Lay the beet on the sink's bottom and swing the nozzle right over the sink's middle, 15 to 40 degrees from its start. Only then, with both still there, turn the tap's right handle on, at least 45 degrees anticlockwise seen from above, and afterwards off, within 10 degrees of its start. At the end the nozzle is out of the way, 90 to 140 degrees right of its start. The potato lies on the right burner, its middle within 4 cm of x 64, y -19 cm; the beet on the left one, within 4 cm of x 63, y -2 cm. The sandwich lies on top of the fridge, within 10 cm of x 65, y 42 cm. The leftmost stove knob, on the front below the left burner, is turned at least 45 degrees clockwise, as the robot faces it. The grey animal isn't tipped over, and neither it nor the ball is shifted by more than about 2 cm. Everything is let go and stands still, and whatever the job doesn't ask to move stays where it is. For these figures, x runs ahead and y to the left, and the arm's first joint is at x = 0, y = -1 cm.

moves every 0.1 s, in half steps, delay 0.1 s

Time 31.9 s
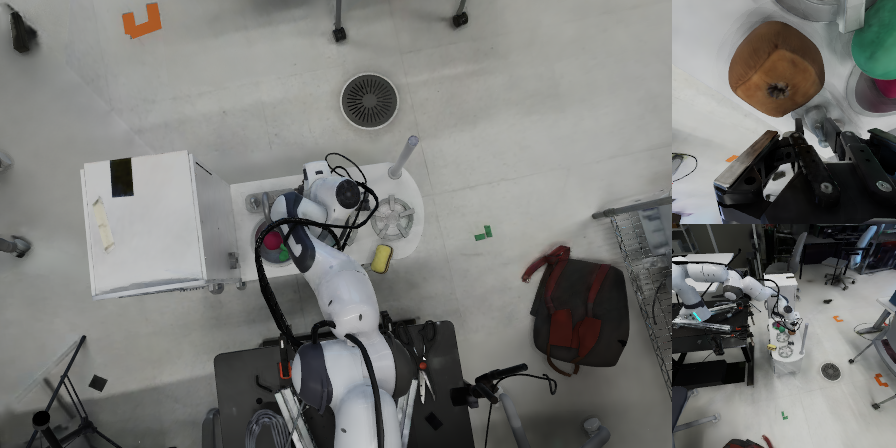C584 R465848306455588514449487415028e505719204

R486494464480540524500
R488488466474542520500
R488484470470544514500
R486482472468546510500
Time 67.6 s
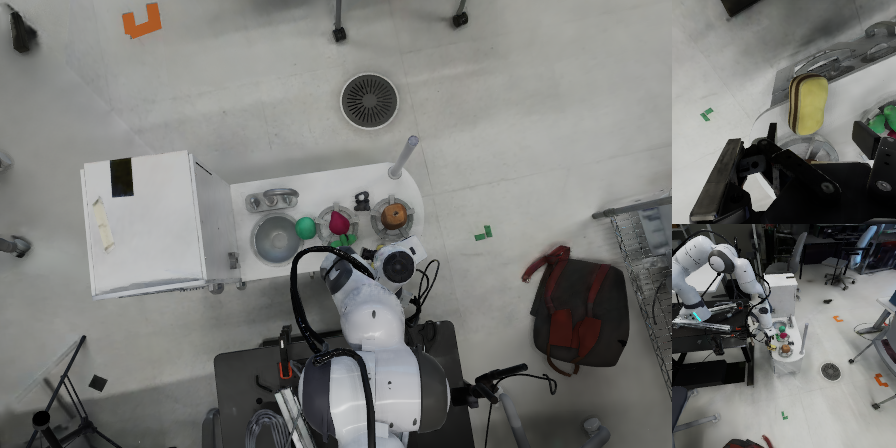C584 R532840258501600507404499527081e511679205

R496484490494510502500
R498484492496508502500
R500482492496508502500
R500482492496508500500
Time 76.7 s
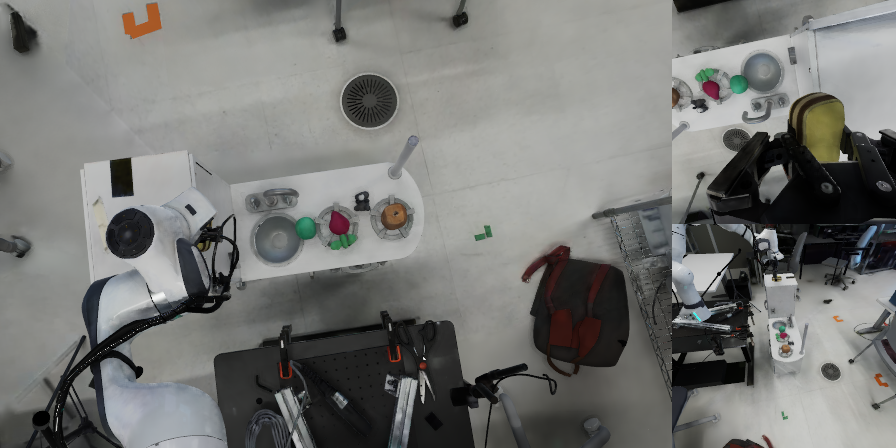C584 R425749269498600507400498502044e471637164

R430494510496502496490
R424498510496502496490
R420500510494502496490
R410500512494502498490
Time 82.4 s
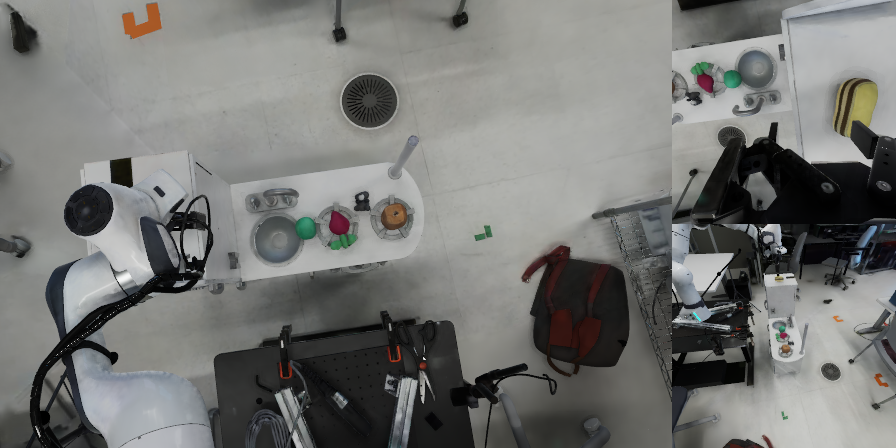C584 R420743273500600504400500497078e470641168

R578492492498498500500
R580496490498496500500
R590502490
R570500494
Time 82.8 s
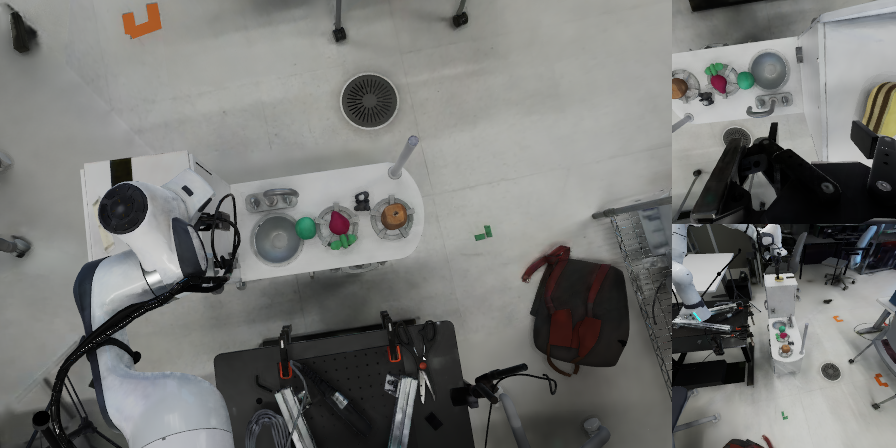C584 R430743273501600503400501495078e474637167

R572510490498498502500
R574518488
R582526486498496502500
R564520490
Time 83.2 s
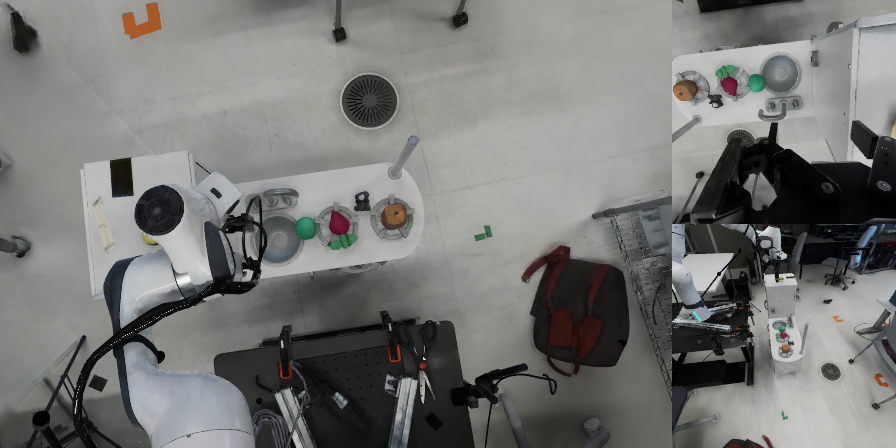C584 R441746271501600501400501494078e478634166

R562528488498498502492
R558536486498498502492
R564546482498498502493
R548536488e524494506
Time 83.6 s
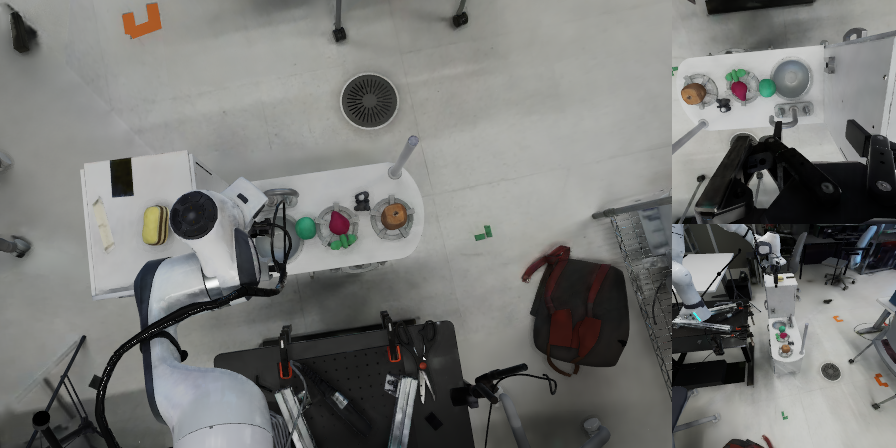C584 R451752269501600500400501492070e480633166

R544542486500500504495e522496508
R540548484500500504495
R544558480500500504495
R532544486
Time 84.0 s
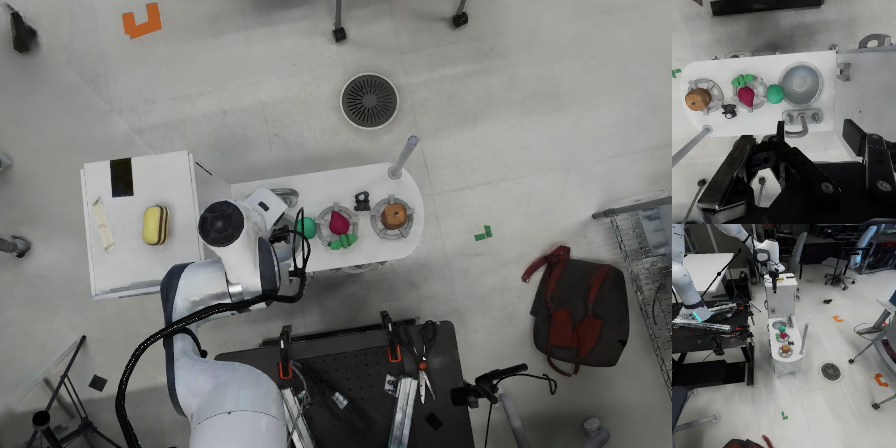C584 R459761266502600499400502491065e482633167

R532550486500500504495
R532556488500500506495
R538570488
R530558494
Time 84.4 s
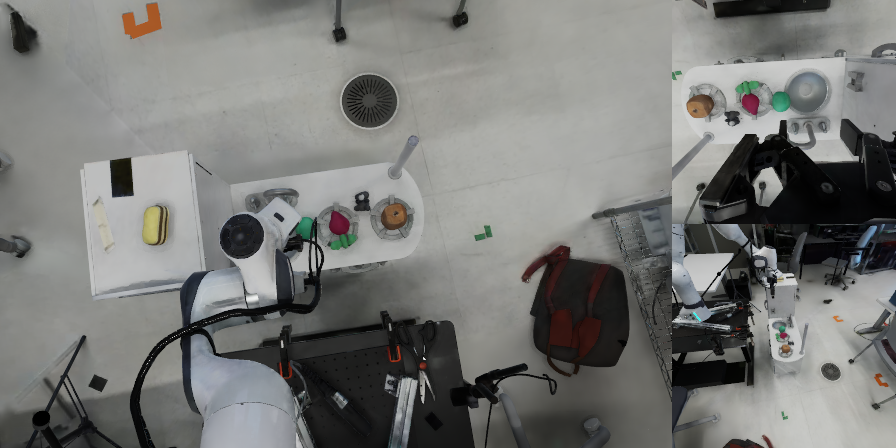C584 R465770261501600499401501489060e483634169

R534564496498502502495
R534568496498502502495
R538576494
R530562498
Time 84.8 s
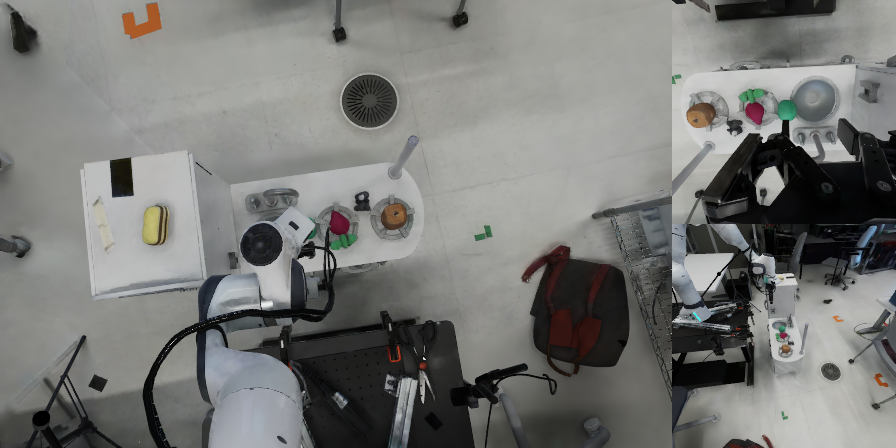C584 R470778259501600498401501489055e483636171

R532564498500502504495
R534568498500500504495
R538576494
R532562498
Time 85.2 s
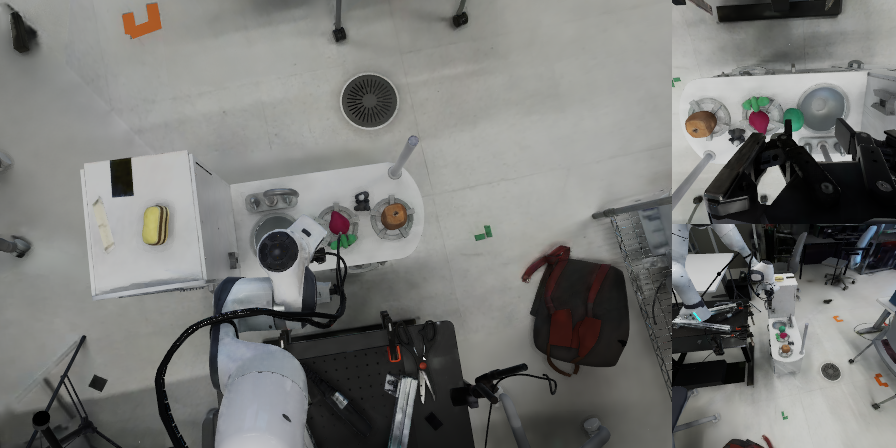C584 R476789255501600498401501487050e483639176

R534566498500502502495
R534570496500502504495
R540580494
R532564498
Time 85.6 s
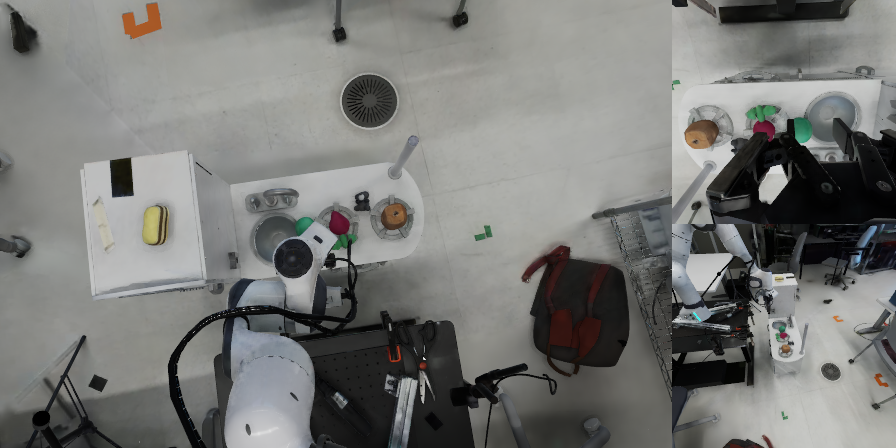C584 R482798252501600497401501486045e484644181

R536568498
R536572498500502502500
R538582494
R530566500
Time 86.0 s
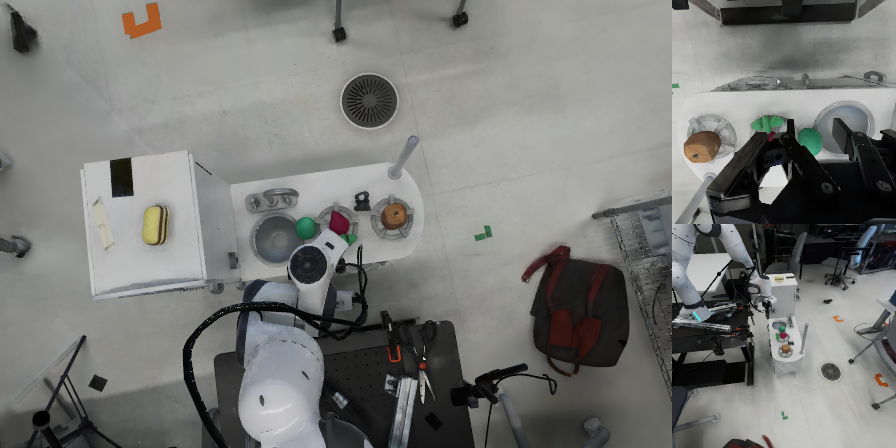C584 R488807249501600497401501486045e485649186

R530574500500502502493
R530578504500502504493
R532590504500504504494e536570556
R526574512
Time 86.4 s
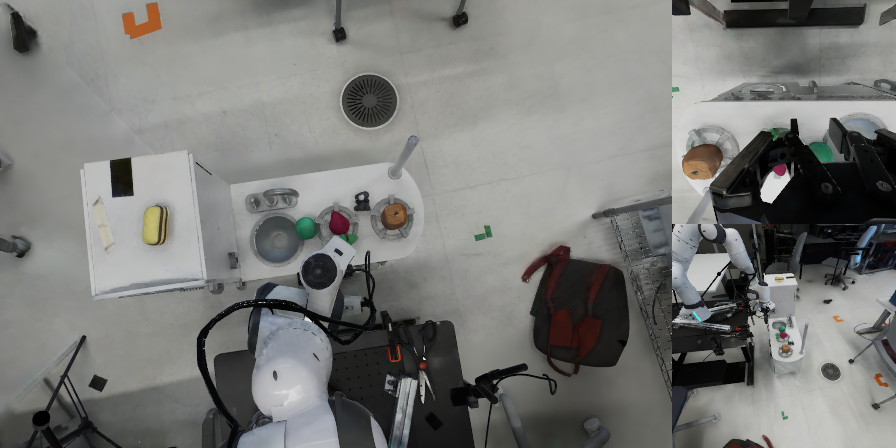C584 R493817245502600496401501485038e488655191

R524582516
R522590518
R522600518
R516584518
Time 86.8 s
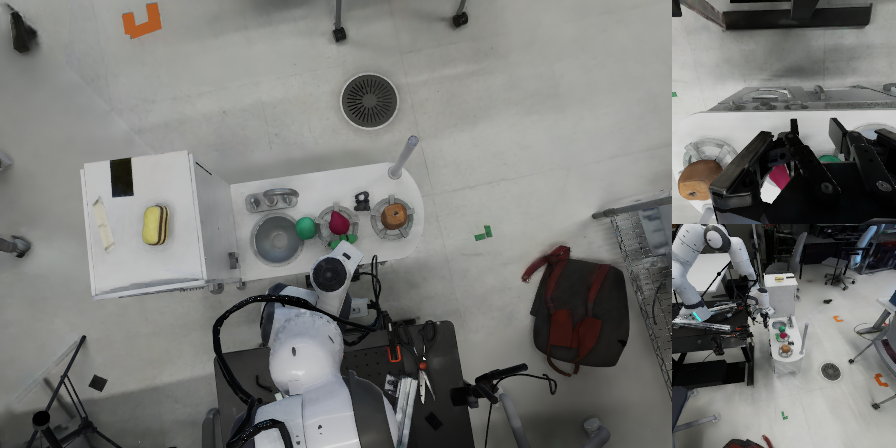C584 R496826244501600496401501486038e491661196

R516588520
R514586524
R512584526
R510580524
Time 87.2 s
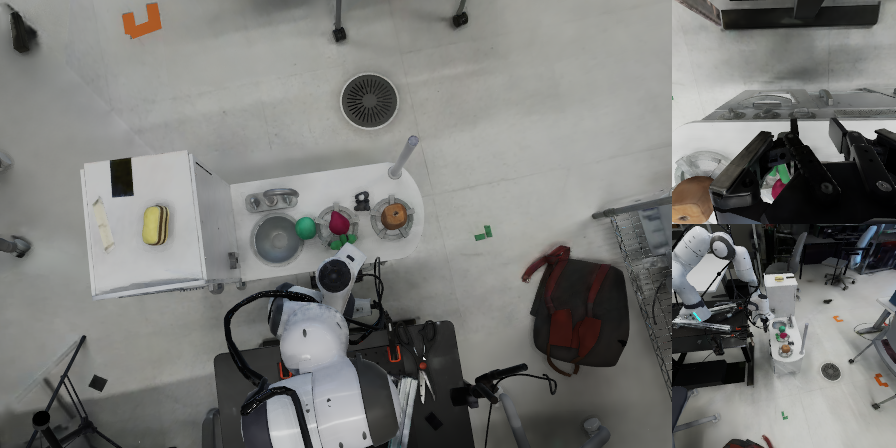C584 R499837243501600495401501485038e493671201

R510570524
R508560522
R506552522
R504546522
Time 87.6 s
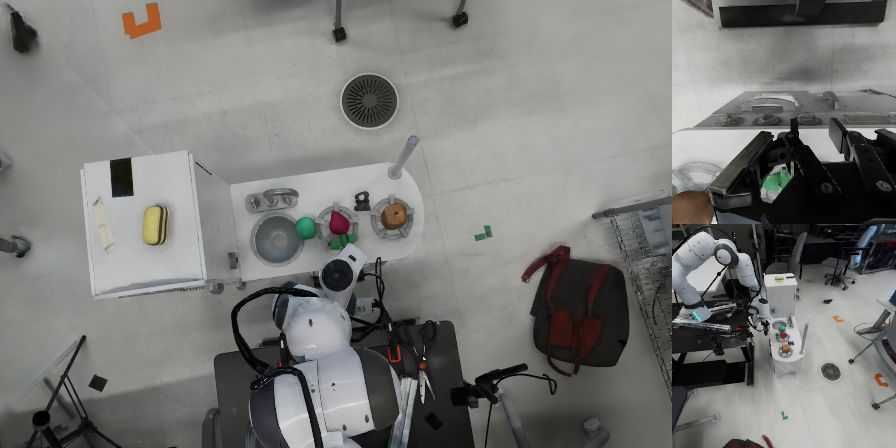C584 R500845243501600495401501486038e494678203

R504540522
R506538520
R506538520
R506538518
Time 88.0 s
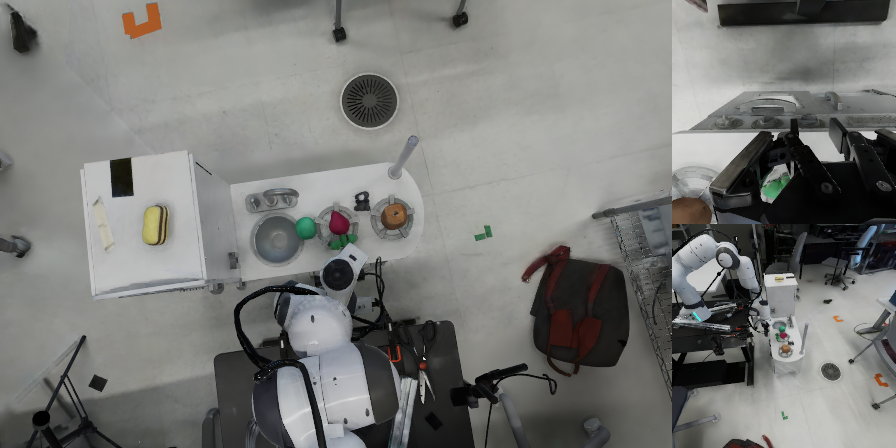C584 R500848244501600495401501485038e494681204

R506534518
R504528518
R504522518
R502520518
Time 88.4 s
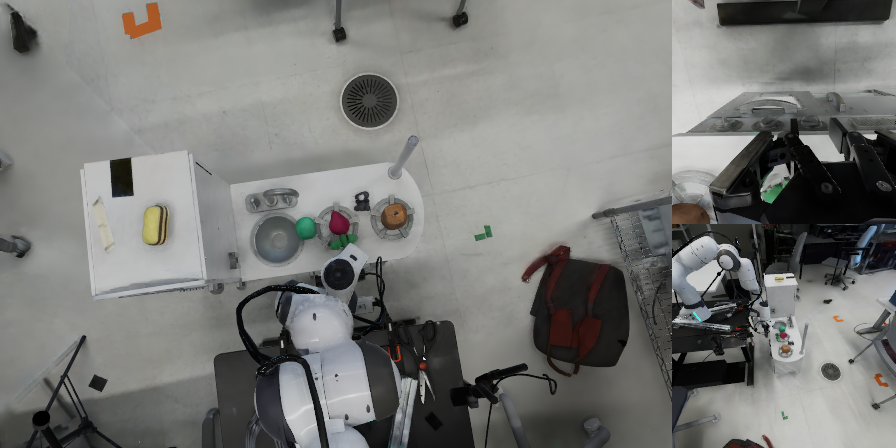C584 R501850244501600495401501485038e495683204

R502518518
R502516514
R502512508
R502508504
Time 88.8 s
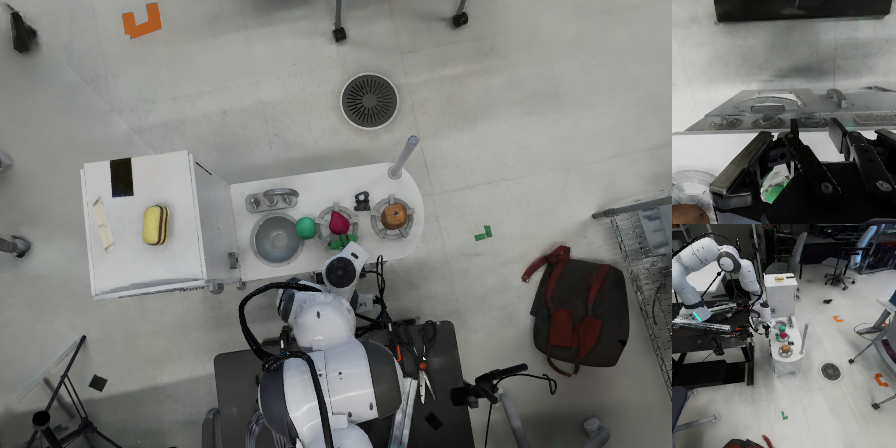C584 R501851246500600496401500487038e496685205

hold
hold
R496496498
R498496496
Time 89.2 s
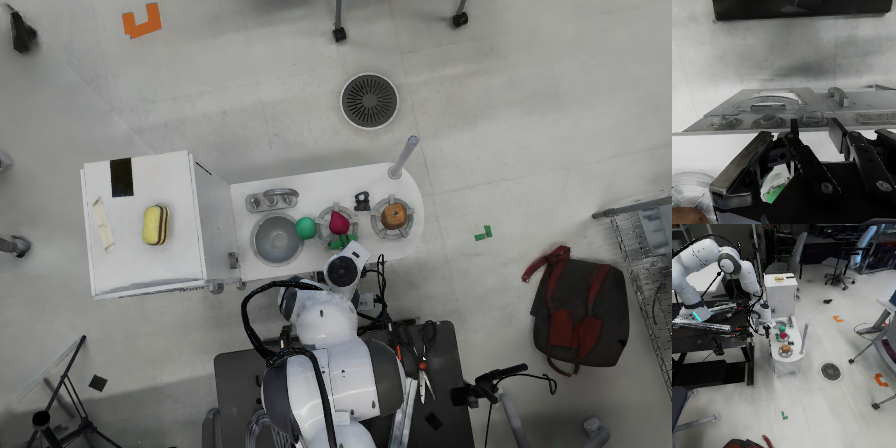C584 R501853247500600496401499487038e497686205

R500496496
R500496496
R500496496
R500496496
R500496496
R500496496
R500496496
R500496496
R500496496
R500496496
R502496498
R502496498
R502494500
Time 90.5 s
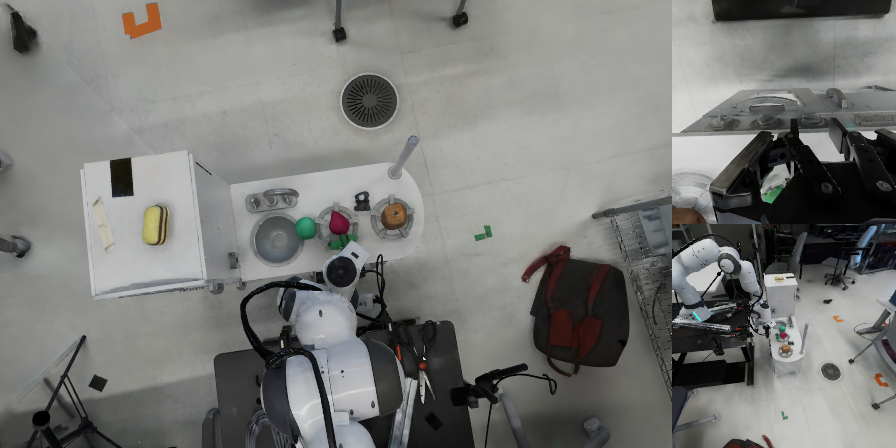C584 R500853246500600496401499487038e496686205

R502496500
R502496500
hold
hold
R500520500500498500490
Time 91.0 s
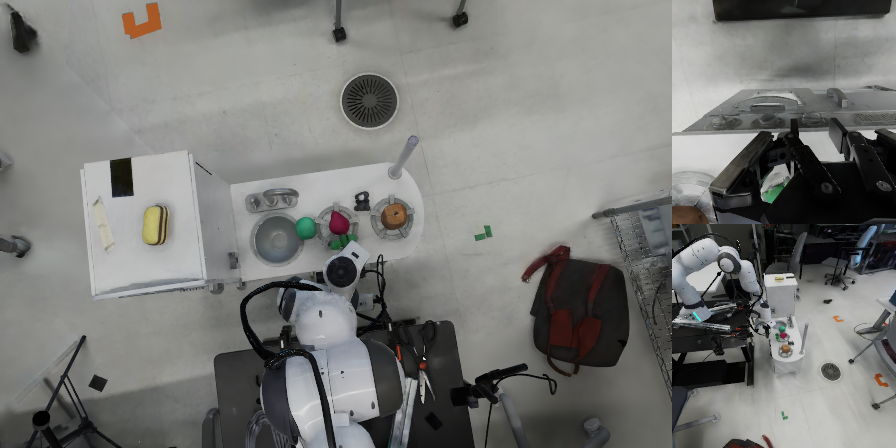C584 R501852246500600496401500487038e496686205

R500538500500498500490
R500560500500498500481
R500580504500498500490
R500596510502500500482
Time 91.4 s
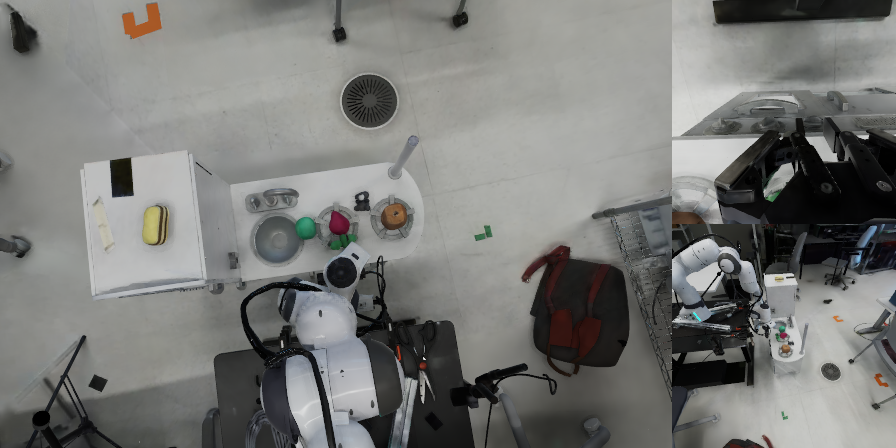C584 R501854245500600495401500487022e496688205

R500604514502500500490
R500602516504500500484
R500598518504500502492
R500574518504500502493
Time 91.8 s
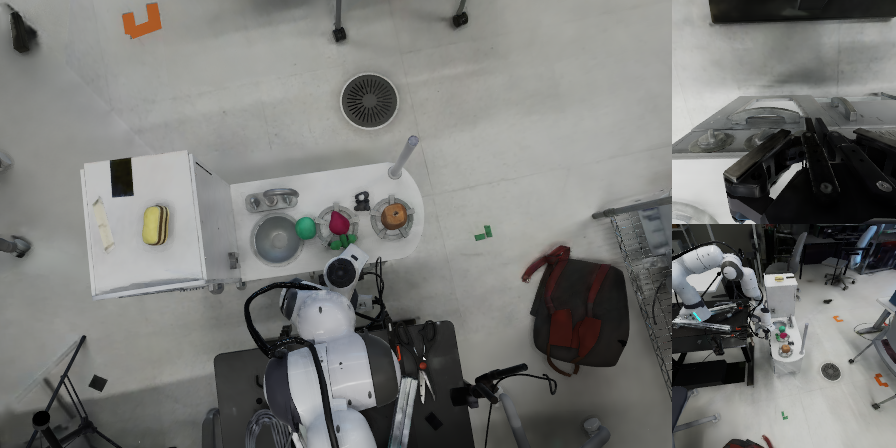C584 R501866244501600494401500486000e496697206

R500554518
R500536518
R500526518
R500524522
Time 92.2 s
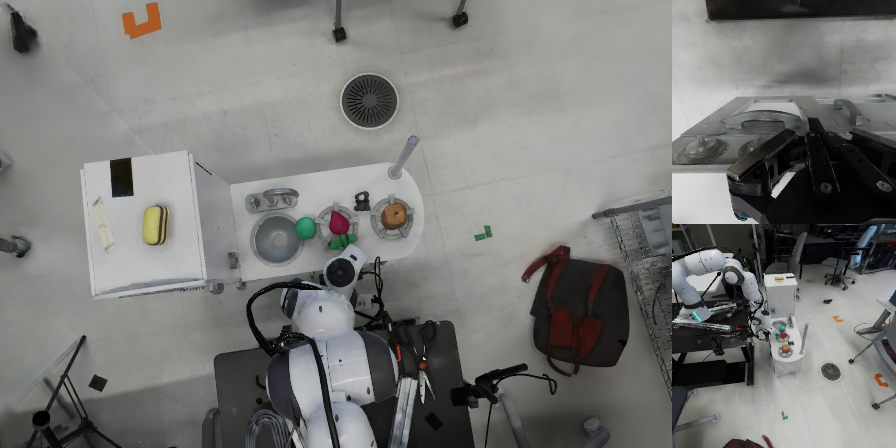C584 R501869245501600495401500485000e496703206

R500528528
R498532526
R496534522
R494538514
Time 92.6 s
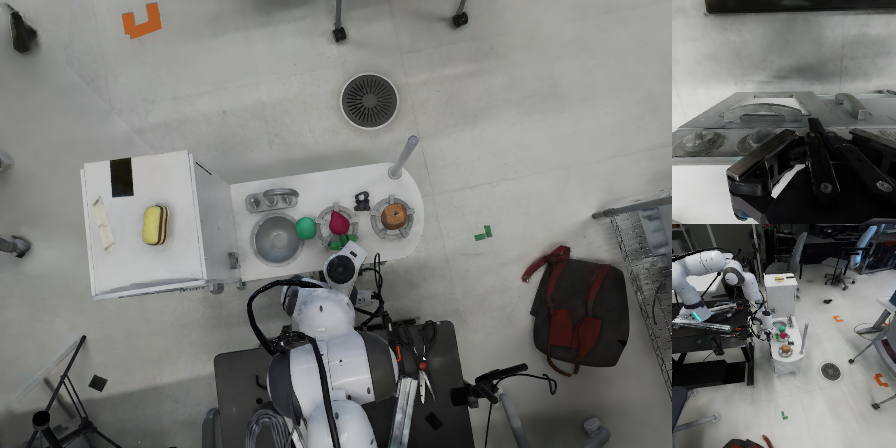C584 R501871247500600496401500485000e496704206

R490540508
R486538508
R478536508
R480530510
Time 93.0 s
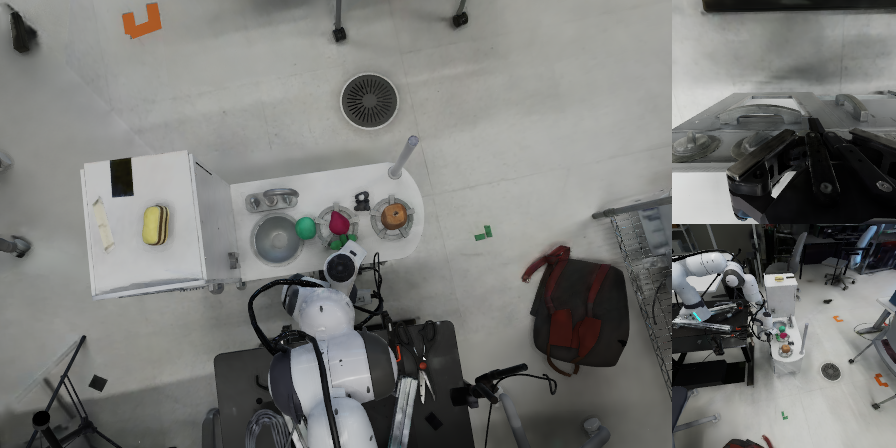C584 R500874247500600495401499485000e496707205

R480524510
R492522502500504500500
R504520494498504500500
R510508488
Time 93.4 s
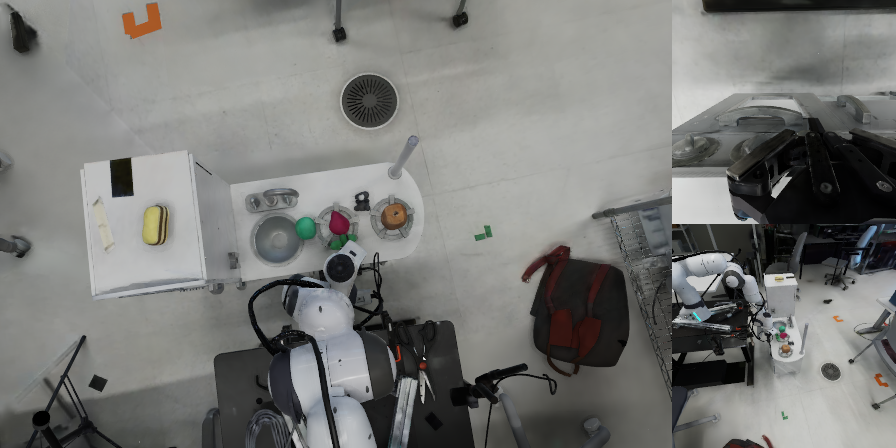C584 R500875247500600495401499485000e496708205

R518494486496504500500
R518470488
R514448488
R506422490496502500515
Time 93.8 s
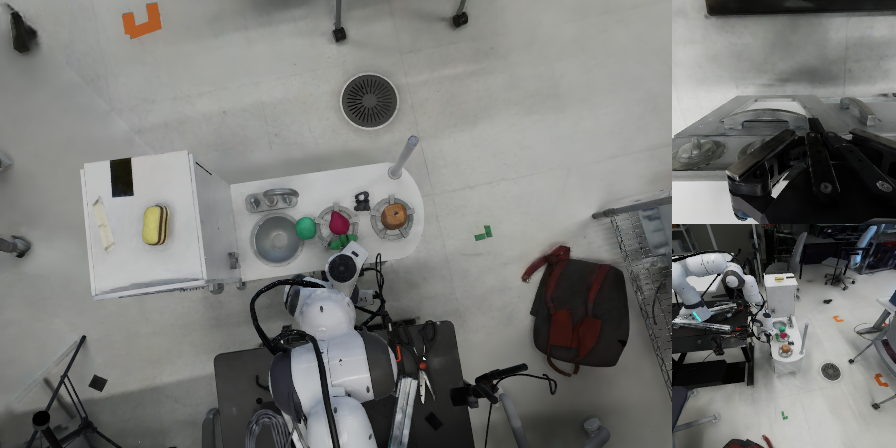C584 R503873246501600494401500485000e496706205

R500402490496502502515
R494384488496502502540
R490370486496500502540
R488376482496500500540
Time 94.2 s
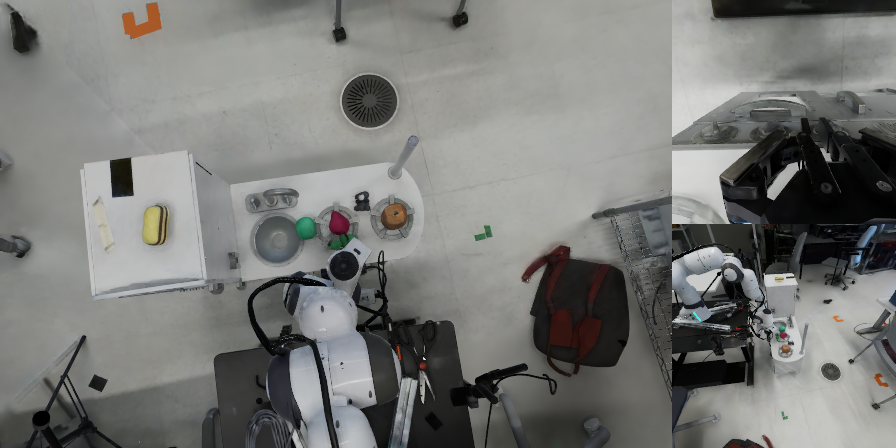C584 R503861248500600495401500486021e496695206

R488386480496500500540
R492420476496500500540
R496452476496500500540
R500476478496502498540
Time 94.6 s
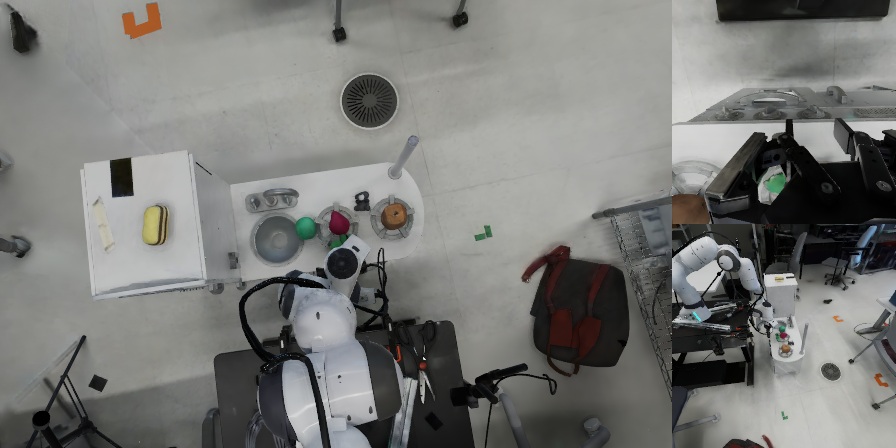C584 R501847248500600494401499485057e496683204

R502492482498502498531
R500496486498502498522e502492498
R498496490500502500513
R498494496
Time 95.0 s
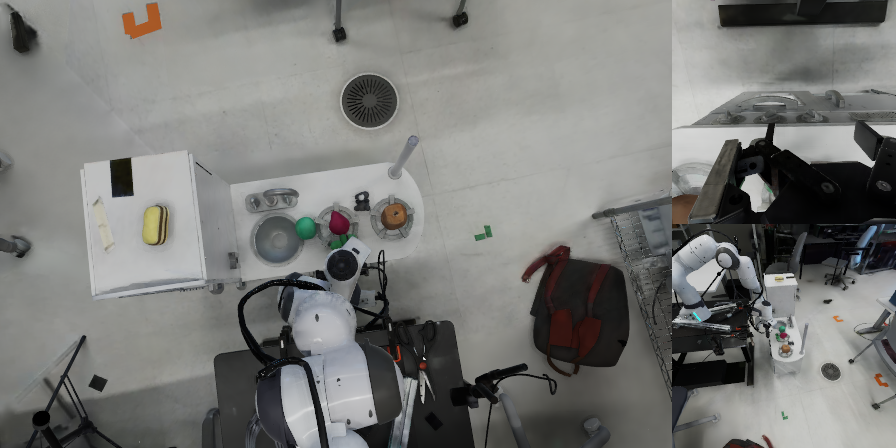C584 R501847246501600492401499485088e495681204

R500494500
R500494502
R500498504
hold
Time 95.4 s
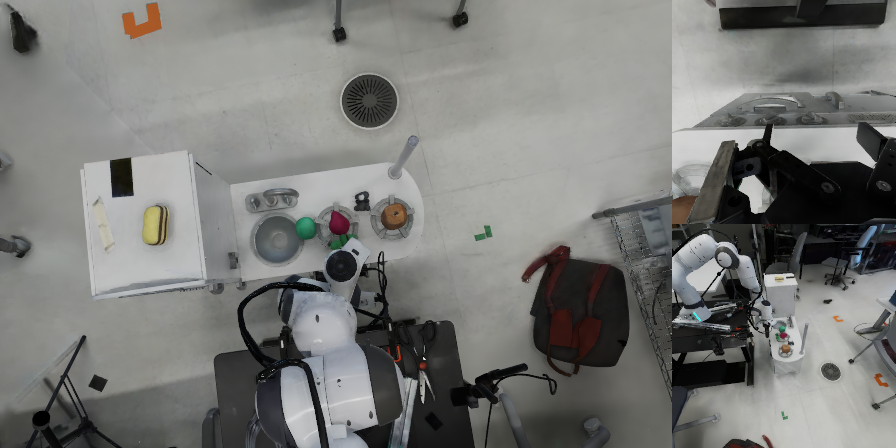C584 R501846246501600493401500486088e496680204

hold
hold
hold
hold
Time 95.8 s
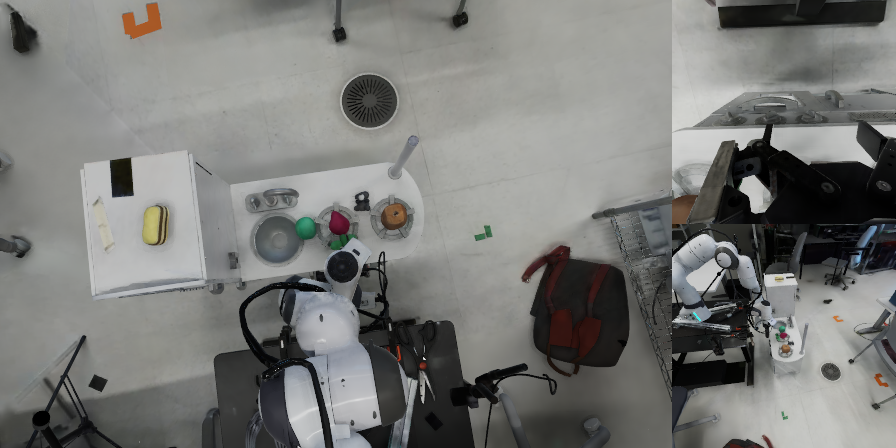C584 R501846246500600493401499486088e497680204

hold
hold
hold
hold
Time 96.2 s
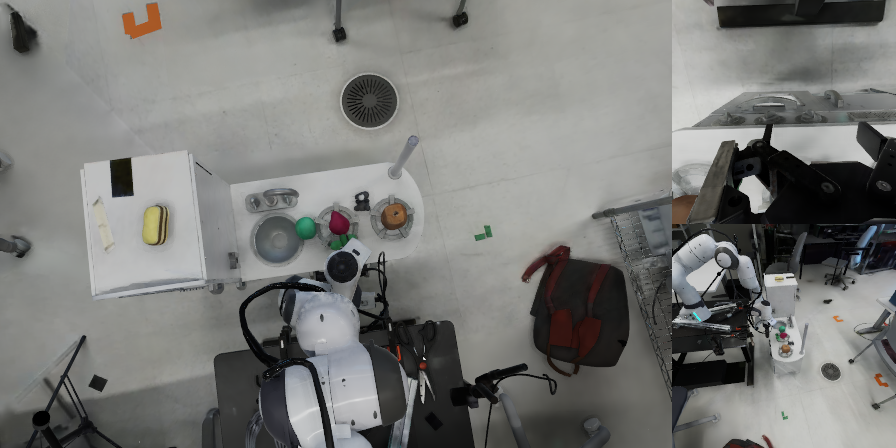C584 R501846246500600493401499486088e497680204

hold
hold
hold
hold
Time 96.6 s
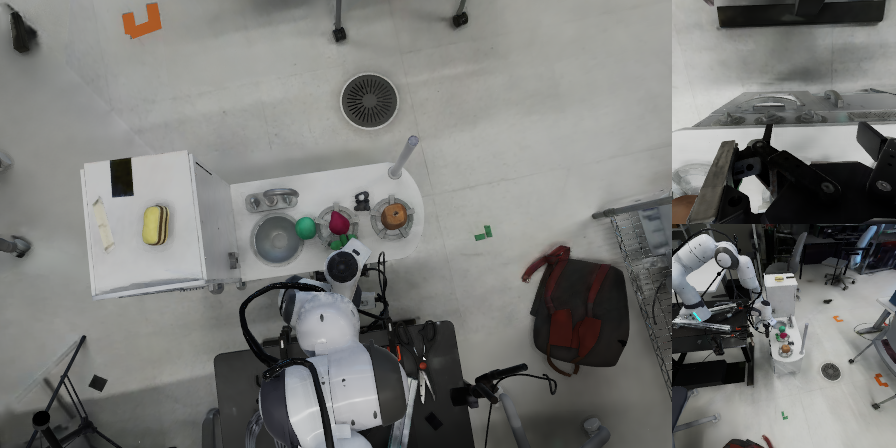C584 R501846246500600493401499486088e497680204

hold
hold
hold
hold
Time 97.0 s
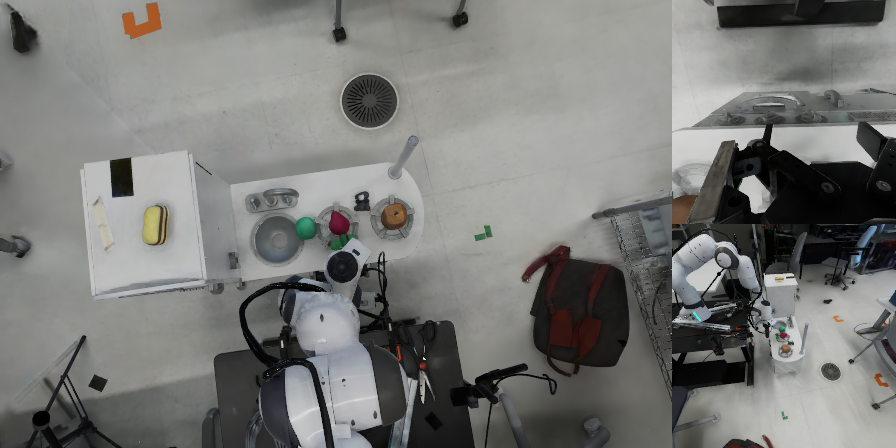C584 R501846246500600493401499486088e497680204

done
